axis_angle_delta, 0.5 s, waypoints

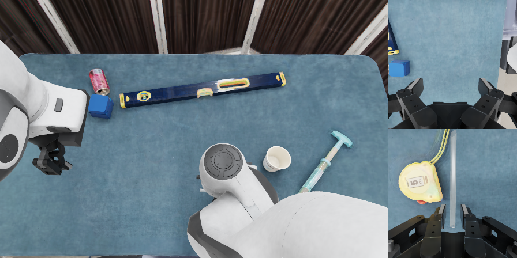R 279 -86 59, 0 -6 -100, -100 4 0, 24. L 329 245 306, -2 1 -100, -100 1 2, 85. Camera 165 -12 847, 36 0 -93, 2 -100 1

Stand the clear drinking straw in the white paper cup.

right position: 0.2 0.2 -3.8; rotation: -0.99 0.03 -0.12 1.5
